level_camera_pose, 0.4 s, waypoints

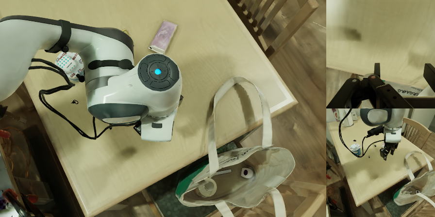R -11 863 224, -1 100 1, 73 0 68, 65. Camera 1032, 0 96 29, 100 0 0
R497716306499600501573500568065

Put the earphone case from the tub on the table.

R462710330501600500567499574065
